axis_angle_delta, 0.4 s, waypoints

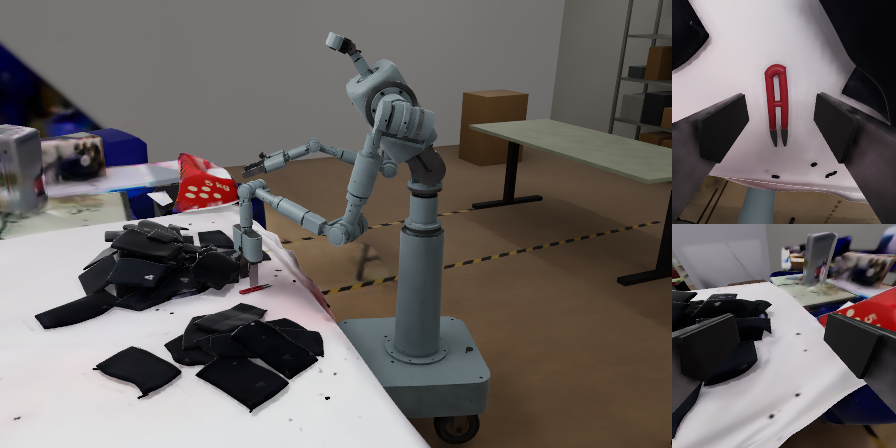R 642 -425 259, 94 1 -34, 0 -100 -1, 88. L 595 189 47, 1 0 -100, 49 -87 0, 66. Base. Head 0 66. Camera 410 2030 912, -6 -94 -34, -100 6 0

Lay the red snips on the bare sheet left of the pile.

right position: 0.0 0.0 0.0; gripper: 8.7
left position: -0.4 0.2 -0.3; rotation: -0.04 0.24 0.97 0.6; gripper: 6.6
base: 0.0 0.0 0.0
